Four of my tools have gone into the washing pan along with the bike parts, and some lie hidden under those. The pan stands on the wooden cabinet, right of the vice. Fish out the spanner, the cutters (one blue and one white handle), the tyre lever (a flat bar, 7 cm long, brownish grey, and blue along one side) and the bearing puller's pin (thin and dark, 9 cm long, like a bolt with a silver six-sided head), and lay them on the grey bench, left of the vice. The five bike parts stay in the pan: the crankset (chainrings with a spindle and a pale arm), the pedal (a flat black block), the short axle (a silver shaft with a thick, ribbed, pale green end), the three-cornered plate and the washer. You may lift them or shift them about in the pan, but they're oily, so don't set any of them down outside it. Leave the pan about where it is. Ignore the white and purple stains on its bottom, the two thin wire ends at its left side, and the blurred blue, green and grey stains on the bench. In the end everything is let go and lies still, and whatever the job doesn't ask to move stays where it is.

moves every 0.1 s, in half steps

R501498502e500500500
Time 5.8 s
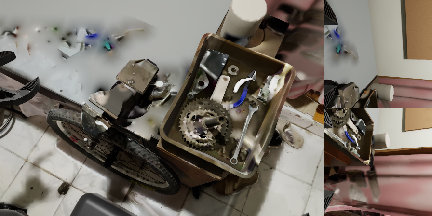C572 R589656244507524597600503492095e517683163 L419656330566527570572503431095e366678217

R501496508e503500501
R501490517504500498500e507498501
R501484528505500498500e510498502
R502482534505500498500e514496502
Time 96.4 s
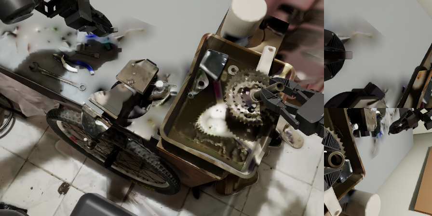C572 R565655313441542569576499565029e575614190 L460679369549586513517505402015e372613305

L452530534500510500490
L454538536500510500490
L460552529
L463558525
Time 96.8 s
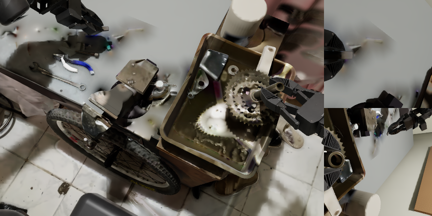C572 R565655313441542569576499565029e575614190 L450688376550586510511505401015e371617304

L474562516
L483560512
L493542505
L499532503
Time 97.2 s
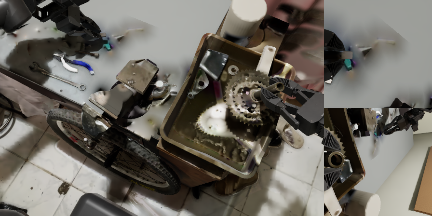C572 R565655313441542569576499565029e575614190 L447699378550586509511504401015e371621304

L502530504
L503530503
L501524502
L503518503e504518498
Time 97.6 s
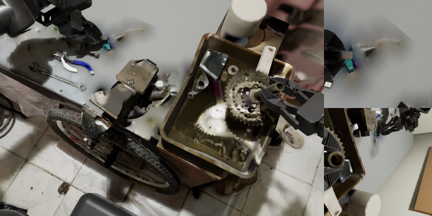C572 R565655313441542569576499565029e575614190 L446704378550586509511504401015e372624304

L503514503e504518498
L506510499
L505506502
L505506502
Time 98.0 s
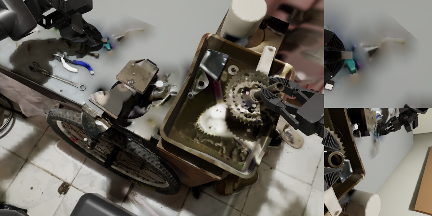C572 R565655313441542569576499565029e575614190 L446708378549587509511504401015e373626304

L506506504
L506504504
L505500502
L505498502
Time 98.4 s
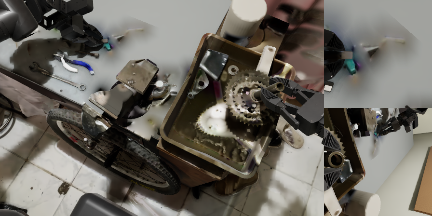C572 R565655313441542569576499565029e575614190 L446709378550586509511504401015e373627304

L505496502
L504496500
L504496500
L503498501
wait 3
L503498501500502500515
L503498501500502500515
L500498500500500500513
L498498501500500500506
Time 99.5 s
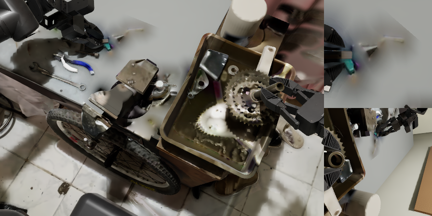C572 R565655313441542569576499565029e575614190 L447709378550586509510505401027e374627304

hold
hold
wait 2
L496484500
L490468498
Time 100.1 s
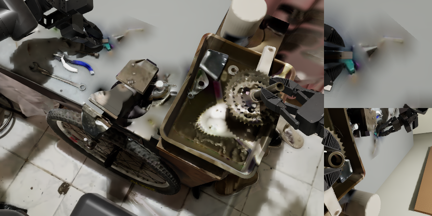C572 R565655313441542569576499565029e575614190 L446707378550586509510504401028e373626304

L486444498
L483428497
L481414497
L481408497
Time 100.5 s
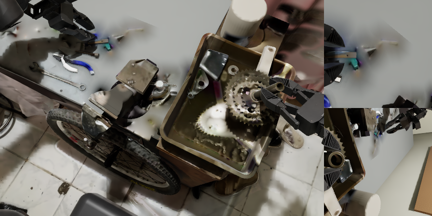C572 R565655313441542569576499565029e575614190 L442693377549587508510504401028e367621303

L491442500
L501476502
hold
L501502497
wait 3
R493500494e500498491
